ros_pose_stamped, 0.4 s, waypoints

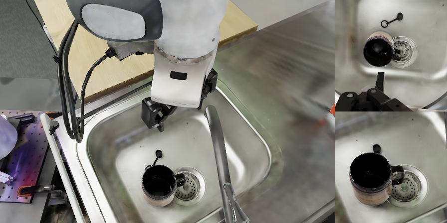R 559 -50 158, -1 1 -100, 80 61 0, 87. Camera 550 -322 610, -2 53 -85, 100 5 0
pose: {position: {x: 0.5593, y: -0.0500, z: 0.1582}, orientation: {x: -0.444, y: -0.896, z: -0.002, w: 0.008}}
gripper: {position: 0.0873}

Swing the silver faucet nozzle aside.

pose: {position: {x: 0.6328, y: -0.0543, z: 0.1489}, orientation: {x: -0.658, y: -0.753, z: -0.004, w: 0.001}}
